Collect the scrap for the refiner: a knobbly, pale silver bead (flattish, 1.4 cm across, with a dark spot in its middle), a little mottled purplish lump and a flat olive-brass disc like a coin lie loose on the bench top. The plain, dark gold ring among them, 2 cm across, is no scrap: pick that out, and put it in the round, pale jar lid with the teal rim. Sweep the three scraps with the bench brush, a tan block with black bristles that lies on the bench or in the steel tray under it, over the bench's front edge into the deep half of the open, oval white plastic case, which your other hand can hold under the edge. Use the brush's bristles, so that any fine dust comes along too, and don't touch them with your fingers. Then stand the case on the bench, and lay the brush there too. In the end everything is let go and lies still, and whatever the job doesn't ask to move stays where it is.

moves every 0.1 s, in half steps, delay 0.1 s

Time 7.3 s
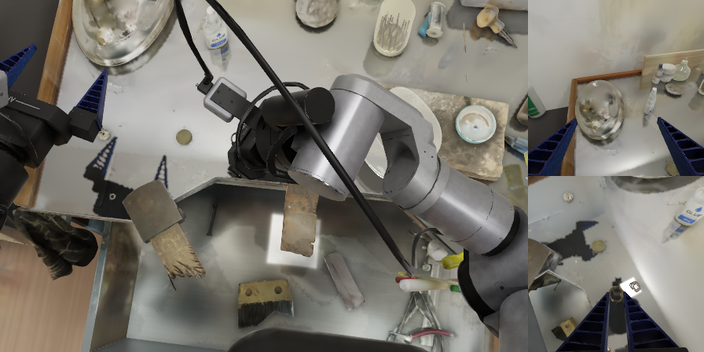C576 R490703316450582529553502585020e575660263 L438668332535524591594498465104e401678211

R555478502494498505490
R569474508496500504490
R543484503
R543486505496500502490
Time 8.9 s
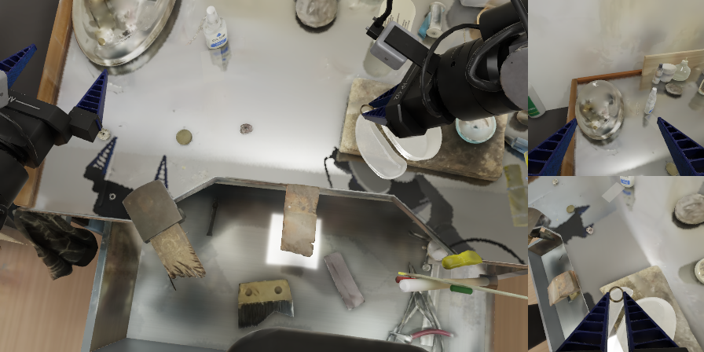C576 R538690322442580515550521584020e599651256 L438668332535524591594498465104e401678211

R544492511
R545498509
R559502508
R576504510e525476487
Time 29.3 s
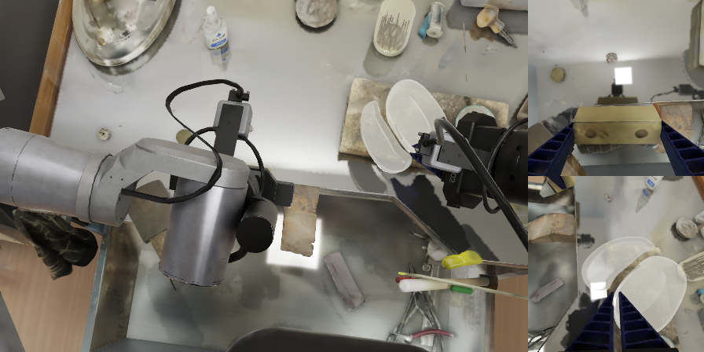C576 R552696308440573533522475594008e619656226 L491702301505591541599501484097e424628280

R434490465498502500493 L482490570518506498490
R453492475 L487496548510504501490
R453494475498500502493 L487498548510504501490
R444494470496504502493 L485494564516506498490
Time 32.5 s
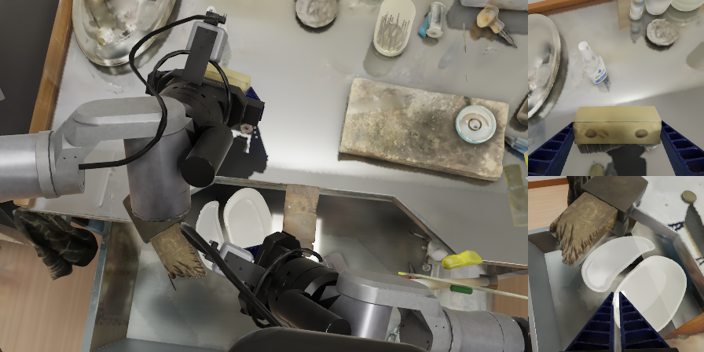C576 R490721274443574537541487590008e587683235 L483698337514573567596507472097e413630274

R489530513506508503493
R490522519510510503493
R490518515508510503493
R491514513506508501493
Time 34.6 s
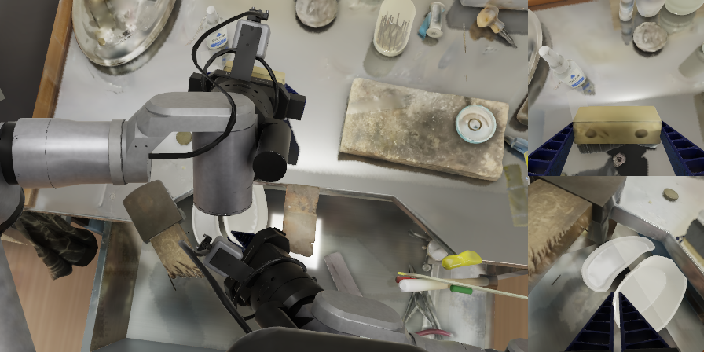C576 R486728283448565555555476580008e581690226 L498701338508575566598507481097e429635282

L522522502e530530503
L503540492
L496530464498502502490
L496510444498508500490
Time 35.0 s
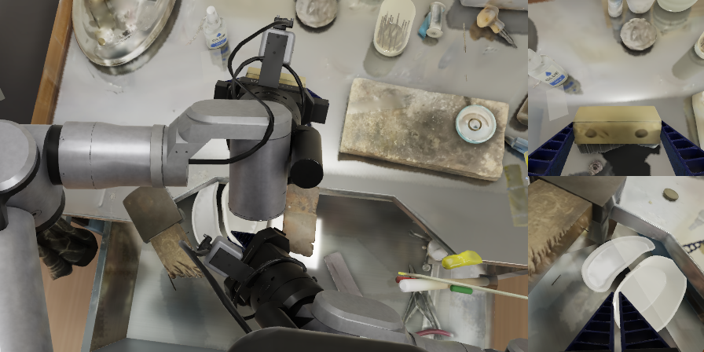C576 R486728283448565555555476580008e581690226 L504706337506574567598507483097e437641283

L489502435498498500490
L481502436498484500490
L485504439496474500490
L486504443494466501490
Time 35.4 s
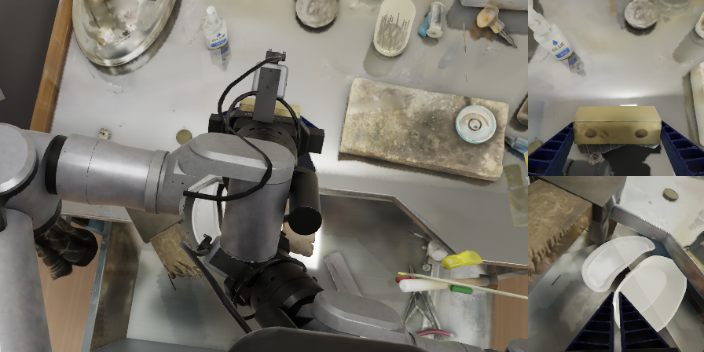C576 R486728283448565555555476580008e581690226 L501706325501575566599507490097e437642283

L489502451494468501490
L491502459496472500490
L494502468498478500490e535482506
L497502474498484500490e529470509
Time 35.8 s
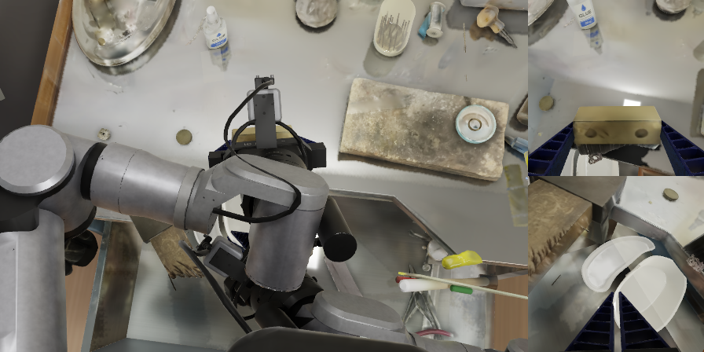C576 R486728283448565555555476580008e581690226 L499707315487577562599507513097e445645283

L502500478500494500490
L504500477
L502476484
L499452494e507442509
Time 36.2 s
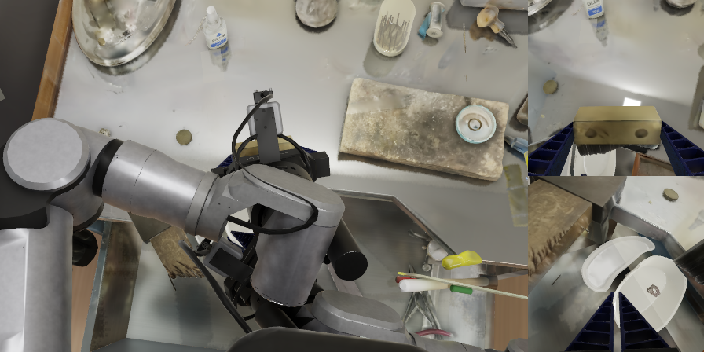C576 R486728283448565555555476580008e581690226 L499707311484578561598506518097e448642284

L500462504e505446508
L499484506
hold
hold
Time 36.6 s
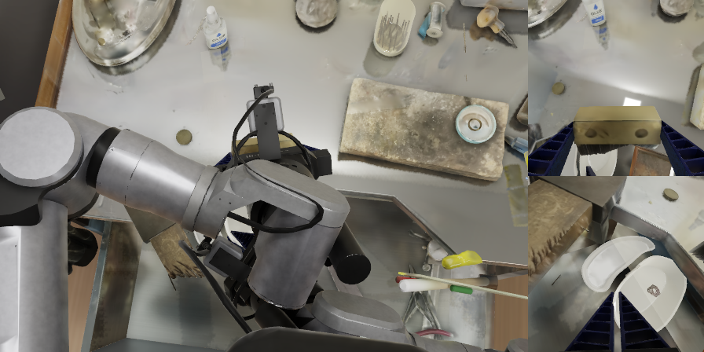C576 R486728283448565555555476580008e581690226 L499701310484578561598506517097e449635285

hold
L474498519500490502490
L450498538502480502490
L443500547502476502490
L445502546502476502490e480466500
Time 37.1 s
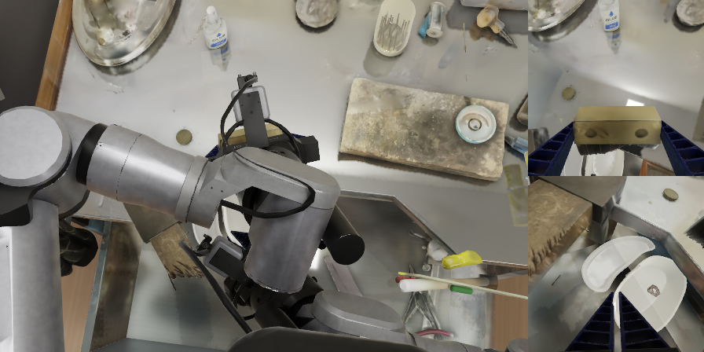C576 R486728283448565555555476580008e581690226 L493701315478577560596507526097e446633285

L443500547502476502490e484458500
L445494548504478502490
L447500544504478502490
L443502545504476502490
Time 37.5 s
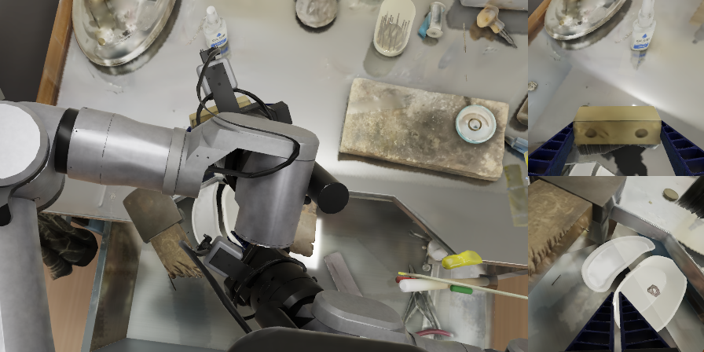C576 R486728283448565555555476580008e581690226 L482701324468576557591508541097e442628285

L450502538502480502490e494474499
L450500538502480502490e498470498
L447496546506476501490
L463500530504484502490
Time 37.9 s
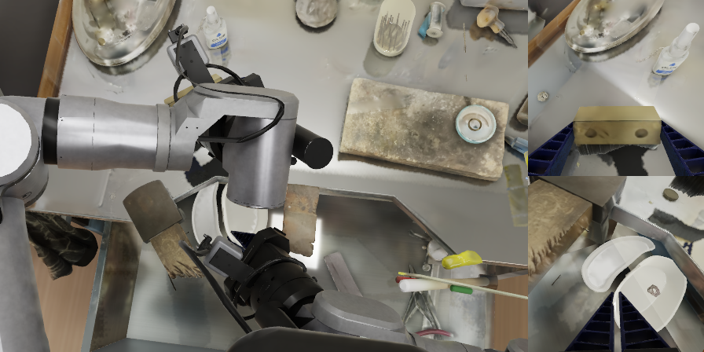C576 R486728283448565555555476580008e581690226 L472702332459574553583507555097e441625285

L463502528502484502490
L450502540502480500490e500490500
L461502528502484500490e502486500
L485514510502492502490
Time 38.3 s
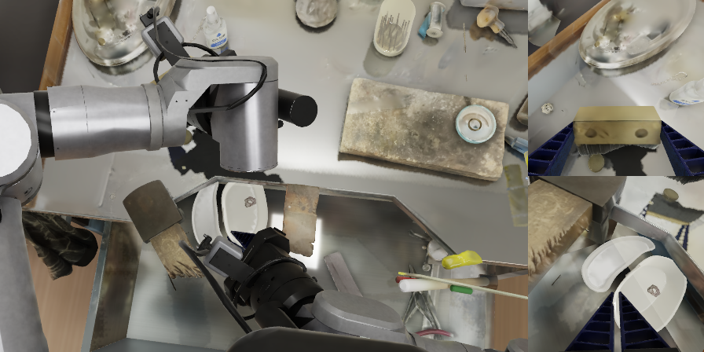C576 R486728283448565555555476580008e581690226 L463702338452574548576507565097e440625285

L506538497
L518530478500492500490
L526510465500484500490
L537504456498478500490
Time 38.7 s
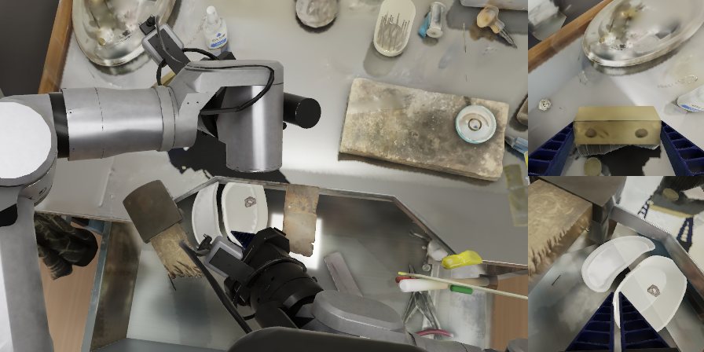C576 R486728283448565555555476580008e581690226 L464706337449573546571507570097e444627285

L539502455500472500490e566496501
L546502461500484500490e562486499
L551502470
L551502472500512500490
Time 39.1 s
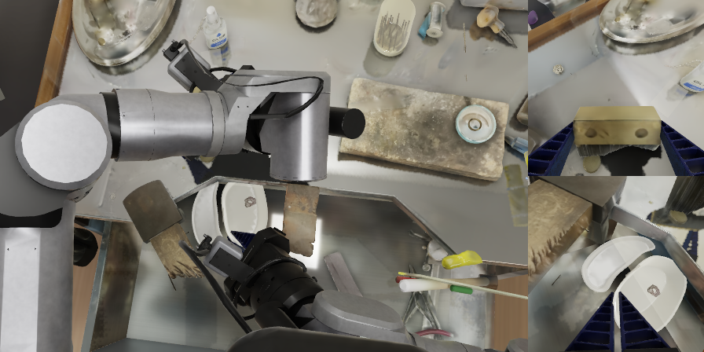C576 R486728283448565555555476580008e581690226 L471706329443573538561507579097e455627285

L553502472500522500490
L551502472498526500490e526472495
L547502475498526498490e525466493
L536502478500524500490
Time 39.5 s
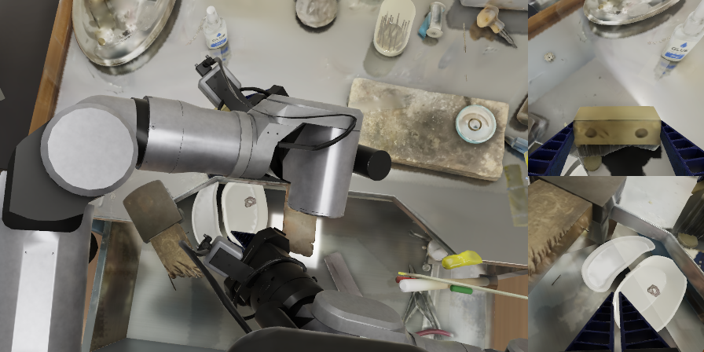C576 R486728283448565555555476580008e581690226 L483706323449573546572507570097e461624284

L530502479500522500490
L528502481500520500490
L524502481500516500490
L522502481500514500490
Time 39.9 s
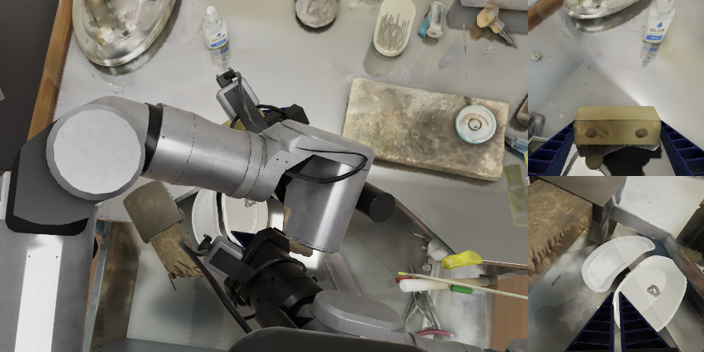C576 R486728283448565555555476580008e581690226 L489706319456573553581506559097e463621284

L520502482498512500490e513486494
L518502482498510500490e515486494
L516502480500510500490
L511478487
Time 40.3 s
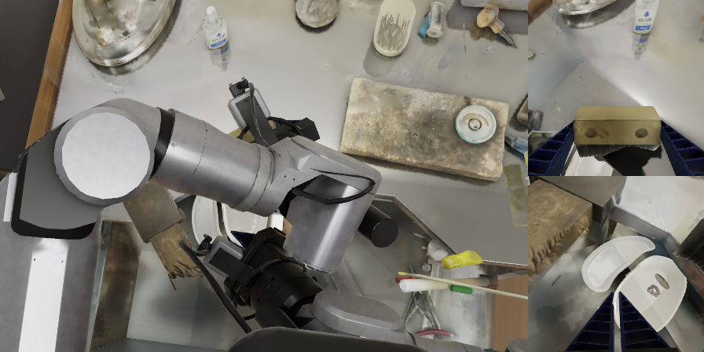C576 R486728283448565555555476580008e581690226 L492706316460573556585506552097e465619283

L505454493
L500462504
L500488502
hold
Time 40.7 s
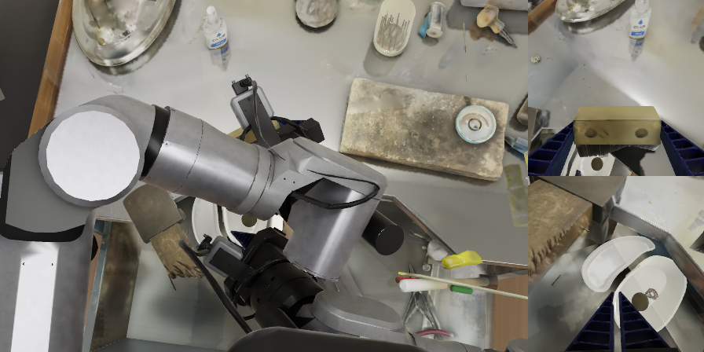C576 R486728283448565555555476580008e581690226 L493701315461573557586506550097e464615283

hold
L471500507500490502490
L439498515500480502490
L430498520502476502490
L434498517502476500490
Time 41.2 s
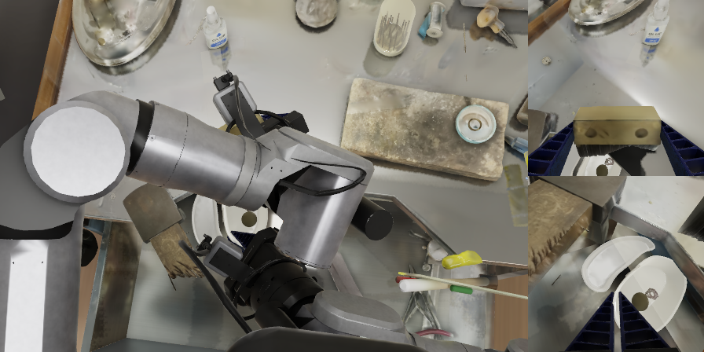C576 R486728283448565555555476580008e581690226 L486701316456572553581507558097e460615283

L432500518500476500490
L430498518500476502490
L432500518500476502490
L430500518502476502490
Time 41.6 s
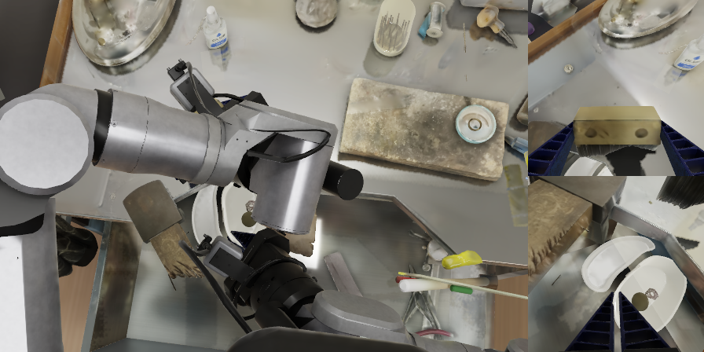C576 R486728283448565555555476580008e581690226 L472700320448572545571507570097e453615284

L439500515502480502490
L441500513500480502490
L433500515500476500490
L447500514500482500490
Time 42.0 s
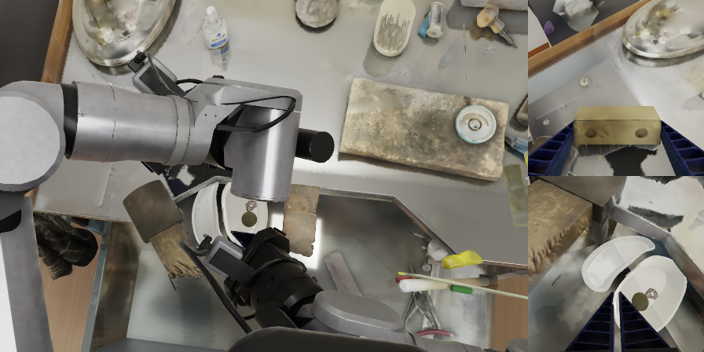C576 R486728283448565555555476580008e581690226 L459700323441571537559507581097e446615284

L449502512500482502490
L437502515502478502490
L433500515502478502490
L435502513500478500490
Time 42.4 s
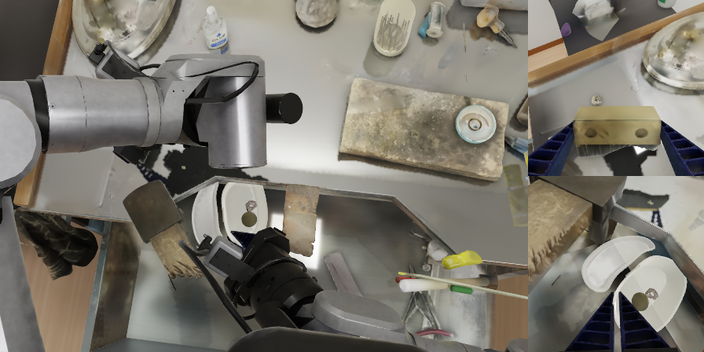C576 R486728283448565555555476580008e581690226 L447701326435570529547507588097e441616284

L433504515500476500490
L439502515502478502490e472520497
L441502513502480500490e472522497
L433504511500478500490
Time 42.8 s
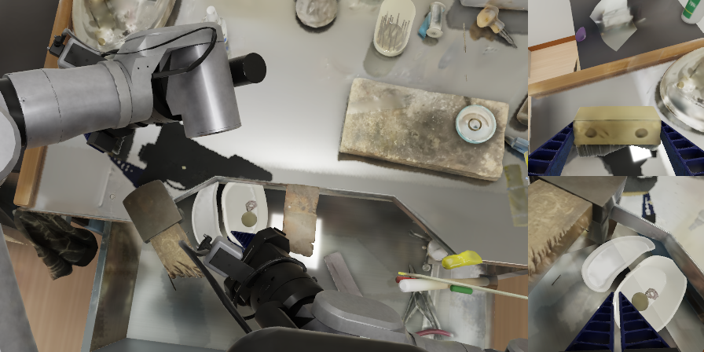C576 R486728283448565555555476580008e581690226 L435701328431570519533507594097e436619283

L455500509500486502490
L457502509502484500490
L441502513502480500490
L453500509500484502490
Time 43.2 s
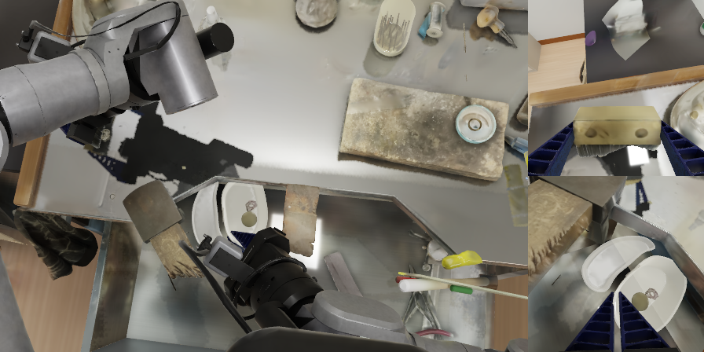C576 R486728283448565555555476580008e581690226 L424701331429570511521507598097e433621283

L486520504500492500490
L504538502
L528528497500496500490
L552508494
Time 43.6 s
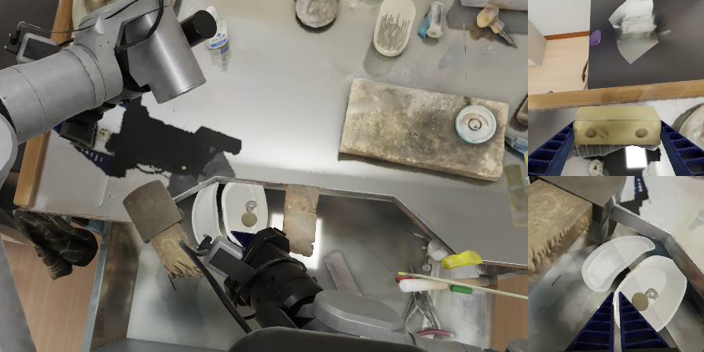C576 R486728283448565555555476580008e581690226 L421706331428570506515507599097e434624283

L566502495500496500490
L566502493
L564500495
L564500497500498498490
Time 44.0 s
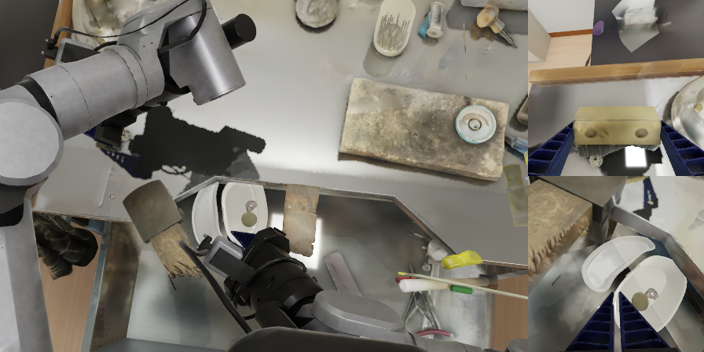C576 R486728283448565555555476580008e581690226 L433706330428569504512507599097e443627285

L564502499500500498490
L564502499500504498490
L564500497500510498490
L564500499500514500490
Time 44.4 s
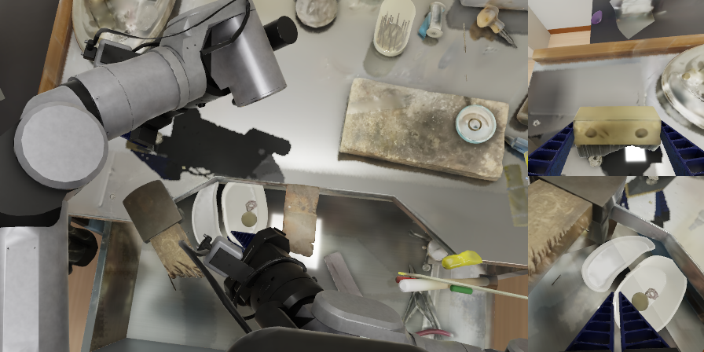C576 R486728283448565555555476580008e581690226 L446706329429570506514507599097e453628285

L564500499500518500490
L564502499500522498490
L566502499500528498490
L568502497500532498490
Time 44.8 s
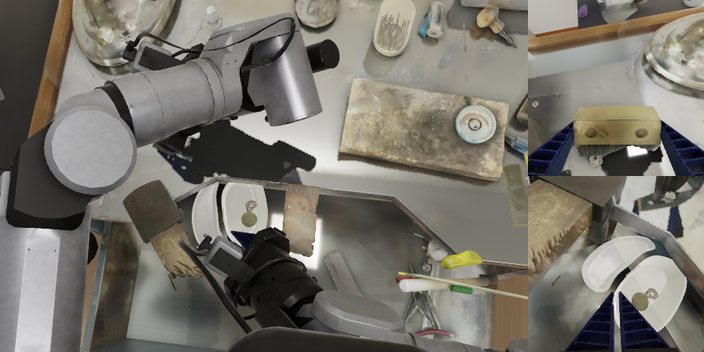C576 R486728283448565555555476580008e581690226 L459706329430570515528507596097e459628285

L568502493500536498490
L565502491500540498490
L563502487500542498490e510474497
L561502483498540498490e510474497
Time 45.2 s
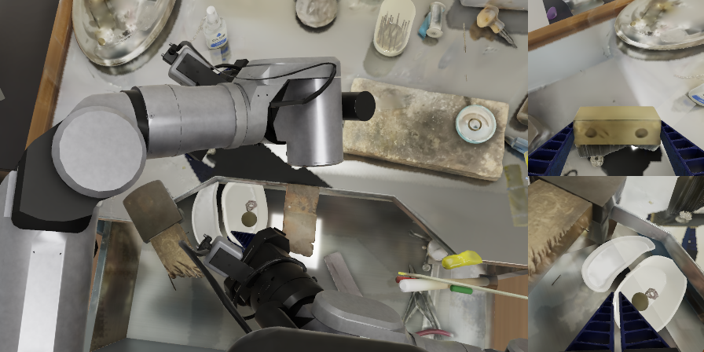C576 R486728283448565555555476580008e581690226 L472706328437570533552506585097e462625284

L556502480498540498490
L554502478500540500490
L547502475498534500490
L541502473498530498490
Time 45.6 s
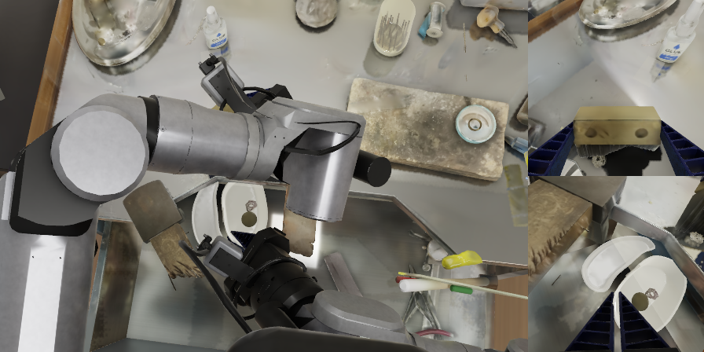C576 R486728283448565555555476580008e581690226 L483706324449571549574506567097e463621284

L535502474500524498490
L530502477498520498490
L526502479498518498490
L524502479500514498490
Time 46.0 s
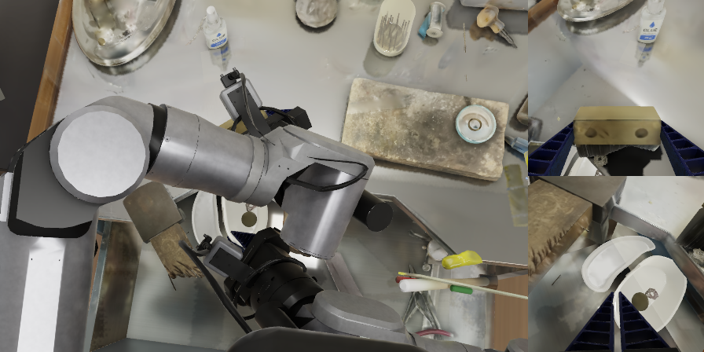C576 R486728283448565555555476580008e581690226 L490706319458572556584506554097e464619283

L522502479500512500490
L522502479498514500490
L518500478498510500490
L516500478
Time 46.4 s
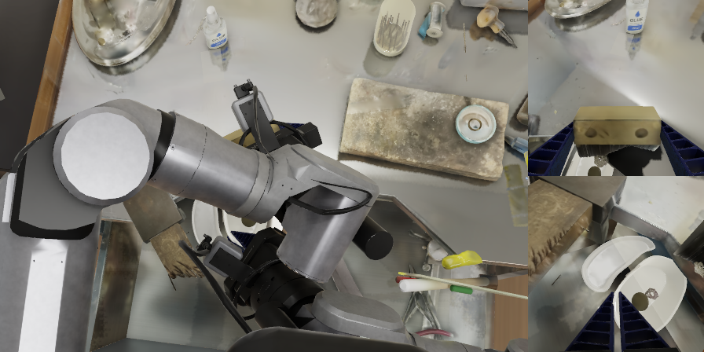C576 R486728283448565555555476580008e581690226 L493706316463572559588506547097e465618283

L511476487
L506452495
L502464504
L502490502
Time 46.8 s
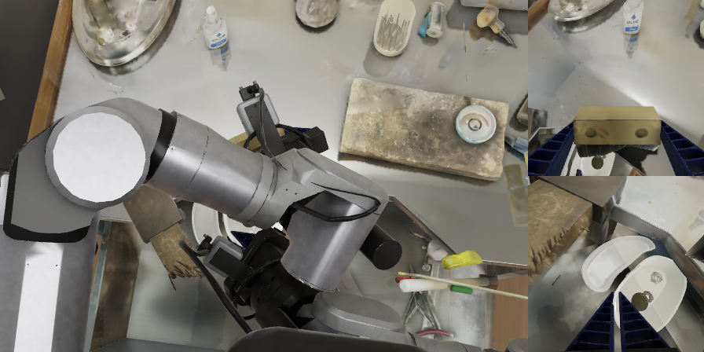C576 R486728283448565555555476580008e581690226 L495701313464572559589507546097e465615282

L500500498
hold
hold
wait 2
R506496483492490499493 L476492505491500493490
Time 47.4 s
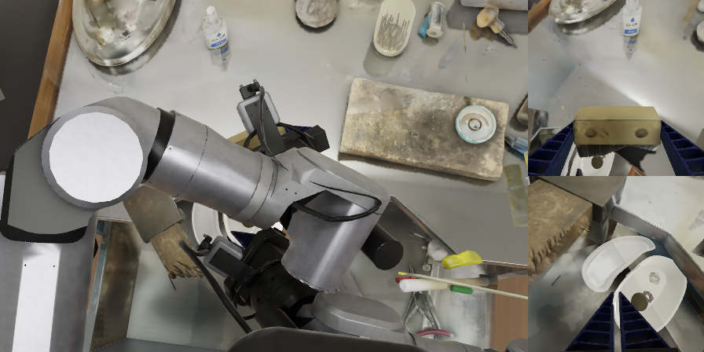C576 R486728283448565555555476580008e582689227 L495701313464572559589507546097e463614282

R514492466483480496493 L455484509481502488490
R521478470483478494493 L445484512478500486490
R519470470483478496493 L451492507478500486490
R514464482492486499493 L449496508478498486490
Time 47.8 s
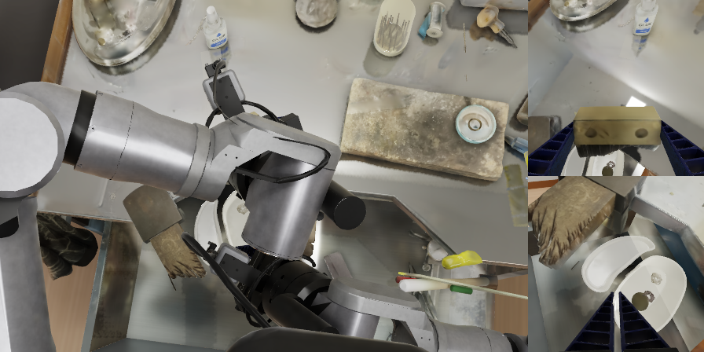C576 R488727275443572539542485589008e587685231 L486698315470582549590506544097e448611283

R512462497498494500493 L449498510478498484490
R506462497 L449504510478500484490
R504460504 L447508510478498486490
R502458502 L447514512478498486490
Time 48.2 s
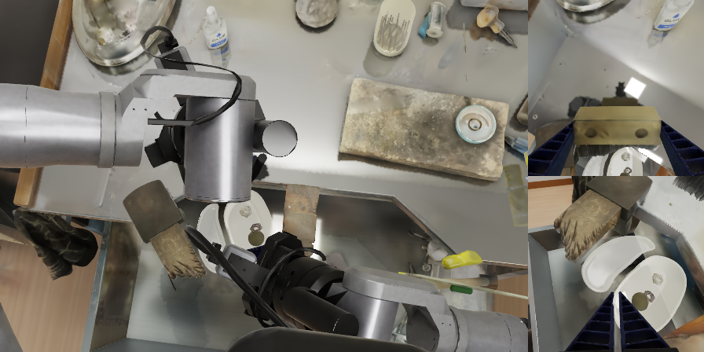C576 R490719273441574534538488592008e589682236 L475698316479591535590505543097e431609279

R500454502 L447516514480498486490
R499442510502502500493 L447520514480496486490
R498430516 L451522513480496486490e456528485
R496452515 L471514509489496491490e475522493
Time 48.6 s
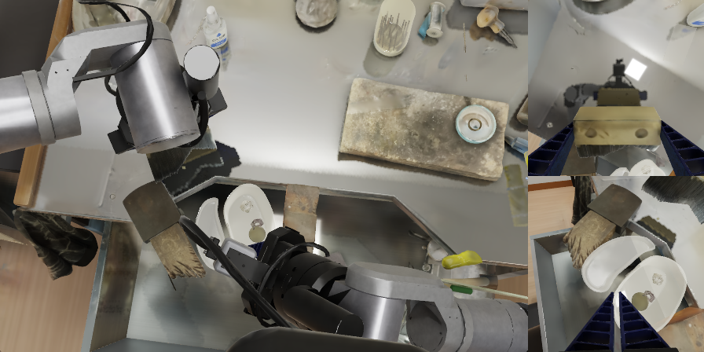C576 R490709274442574534539488592008e587680241 L464702318488597519591503542097e419612276

R500470536504510498493 L479512506491498495490
R506474556503516494493 L479514506489500493490
R505470562505516493493 L473516509491498493490
R507482564505518493493 L473516509491498493490
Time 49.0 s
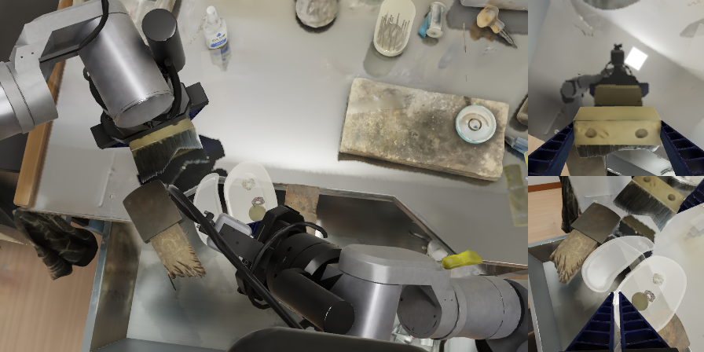C576 R491702282447575540545485588008e582676248 L459706319493599511591502542097e415616274

R508490570505518493493e484466540 L473518509489498491490
R510492573505520491493e487460542 L471520511489496491490
R507494546503512494493 L483512508494496497490
R507502544503512494493 L487512508496498496490
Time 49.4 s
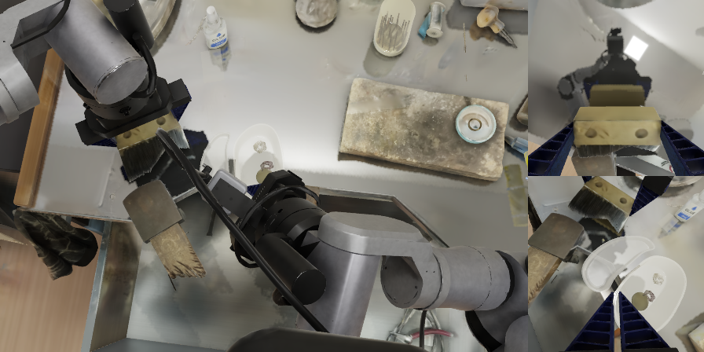C576 R492699295456575549555480581008e578671255 L454709320497600503590501543097e414619274

R509508561503516494493 L488516503493500495490
R510506569503518492493e483472526 L483520506493498495490
R507504544504512496493e492472523 L492512505
R504514532504508496493 L498510504
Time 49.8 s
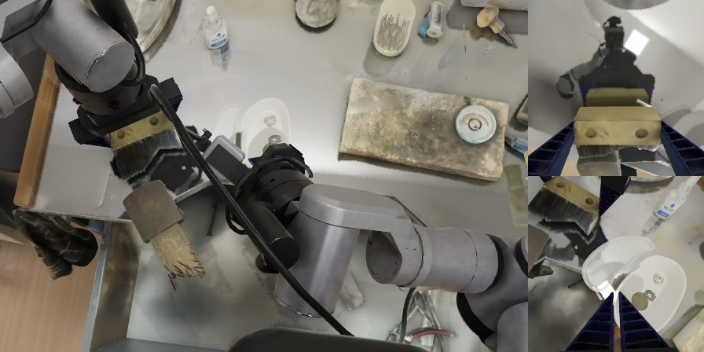C576 R494700306464576554562476574008e574668259 L451712320500600499590500543097e413621274

R505528530502508496493 L502512504
R503528528502508496493 L500512504
R505524524502506498493 L500510502
R502520518500506498493 L500508502
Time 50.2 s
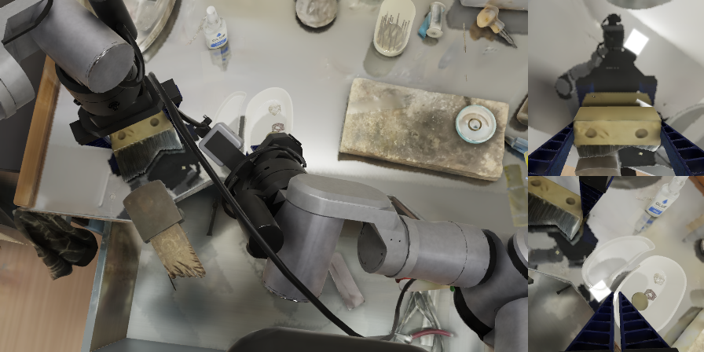C576 R494705312469576558565473571008e573667260 L451714320501600498590500543097e414622274

R503512512e501488508 L500506502
R500510504e505488508 L500504502
R503512506
R502514504
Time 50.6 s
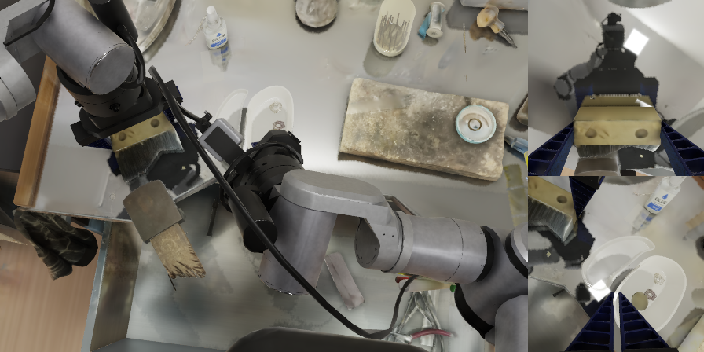C576 R494708314471576558567473569008e573666260 L451715320501600498590500543097e414622274

R504516502
R502516502
R502514502
R502508502
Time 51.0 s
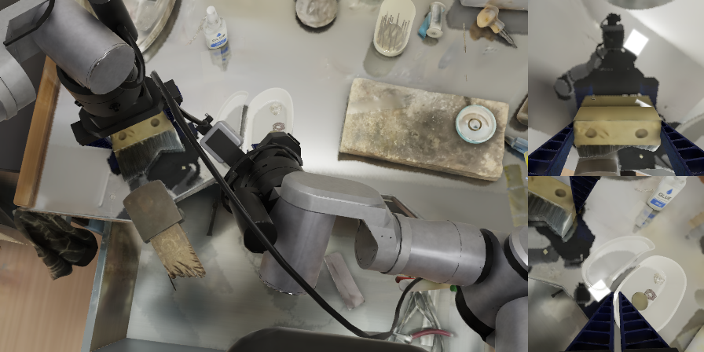C576 R494710314471576558567472569008e573667260 L451715321501600499590500543097e414622274

hold
hold
hold
R502502500500500500517 L500500500500500500514
R502502500500500500517 L500500500500500500507
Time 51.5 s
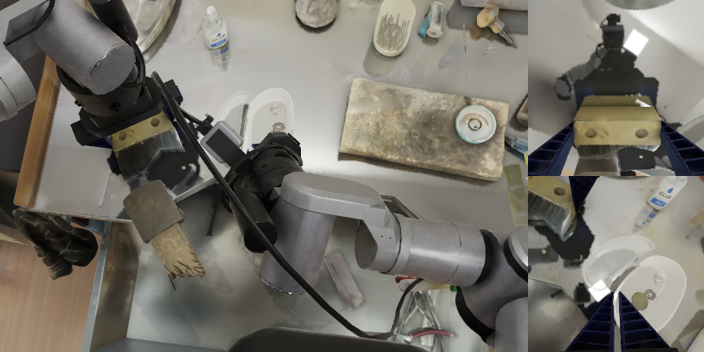C576 R495711314471576558567472569010e573667259 L451715321501600499590500543097e414622274

R502500500500500500513 L500500500500500500506
hold
hold
hold
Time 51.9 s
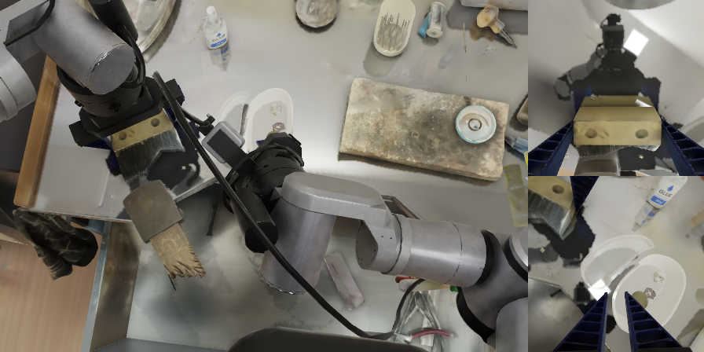C576 R495711314471576558567472569024e573667260 L451715321501600499590500543102e414622274

hold
R502474496 L500474500
R505450489 L500450500
R501418494 L502416504
R500398498 L502396500
R498430502 L502432504
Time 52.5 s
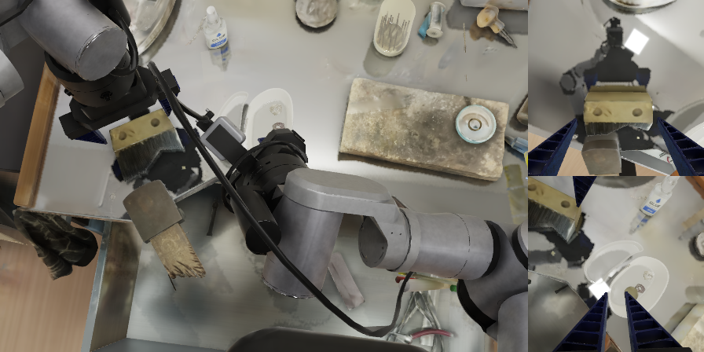C576 R496700312471577558567473569024e573663262 L451703320501600498590500543102e413618273

R496478502e499482510 L502480502
Re502490504
hold
hold
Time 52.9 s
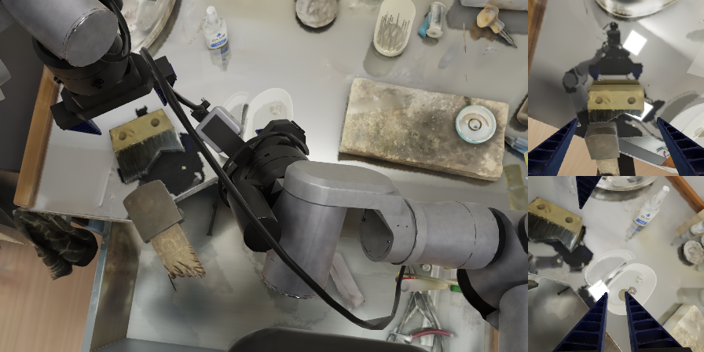C576 R495694313471576558567472569024e572659264 L451698321501600499590499543102e413615272

hold
hold
hold
hold
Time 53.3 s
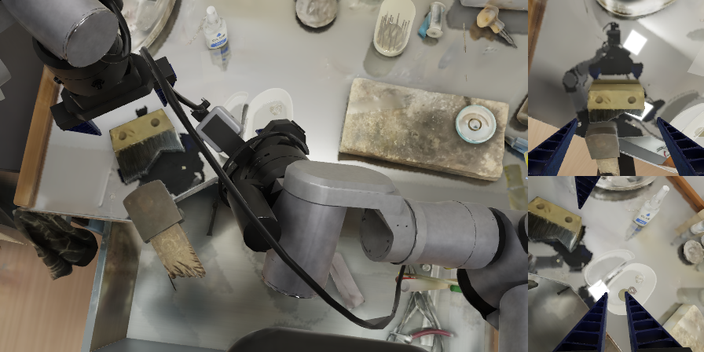C576 R495694313471576558567472569024e572659265 L451698321501600499590500543102e413615272

hold
hold
hold
hold
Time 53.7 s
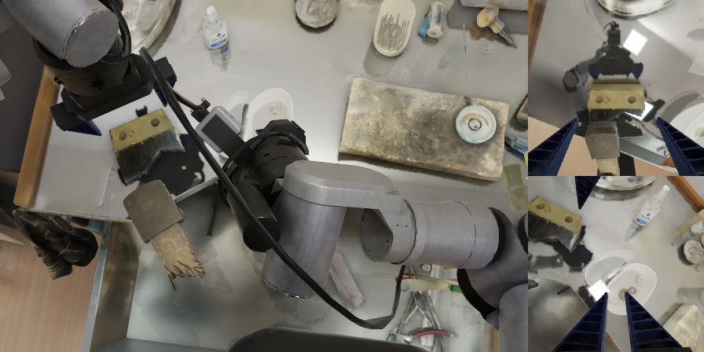C576 R495694313471576558567472569024e572659265 L451698321501600499590500543102e413615272

hold
hold
hold
hold
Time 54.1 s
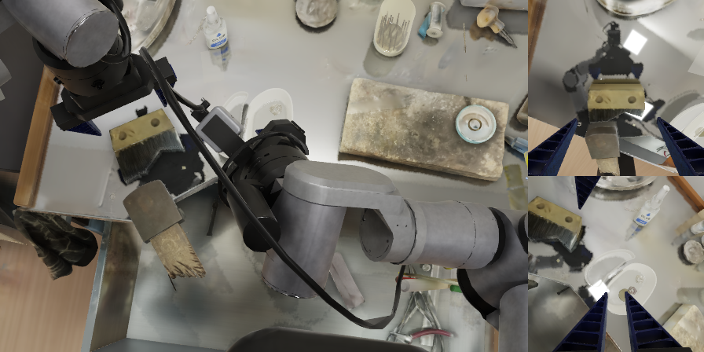C576 R495694313471576558567472569024e572659265 L451698321501600499590500543102e413615272

done
